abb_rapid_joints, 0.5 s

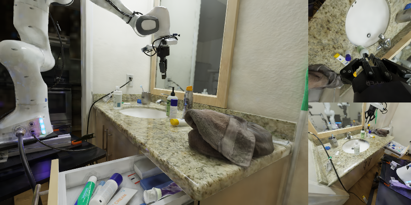R joints -46 5 11 -112 14 128 21, 536 -332 241, 28 6 -96, 87 40 28, 27. Camera -221 -821 208, 80 58 -14, 59 -80 6
MoveAbsJ [-46.2,5.3,10.8,-112.0,14.4,128.1,21.0], vmax, fine, tool0;
g_MoveTo 26.9;

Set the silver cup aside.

MoveAbsJ [-23.4,20.3,10.7,-91.4,2.1,123.9,-0.3], vmax, fine, tool0;
g_MoveTo 27.5;
